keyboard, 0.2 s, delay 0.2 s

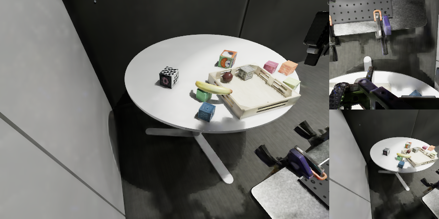R 350 212 331, -3 97 -26, -95 -11 -31, 86. Camera 534, -5 71 70, 100 7 0

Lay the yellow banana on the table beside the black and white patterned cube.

> a20 w28 i2 q4
